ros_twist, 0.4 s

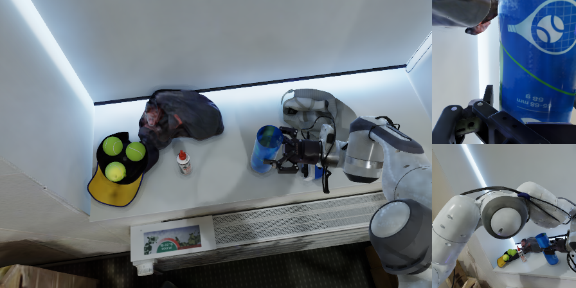R 601 -4 126, 11 99 0, -99 11 -1, 87. Camera 178 139 985, 45 0 -89, -1 -100 -1

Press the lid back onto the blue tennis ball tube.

twist: {linear: {x: -0.013, y: -0.146, z: 0.001}, angular: {x: -0.19, y: 0.04, z: -0.03}}
gripper: {position: 0.088}
